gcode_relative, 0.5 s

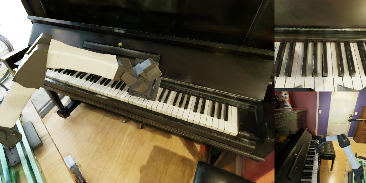R 509 -199 31, 61 24 -75, 40 -92 3, 74. Camera 169 -547 556, 45 54 -71, 73 -68 -5

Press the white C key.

G91 G1 X-0.5 Y-0.5 Z-0.7
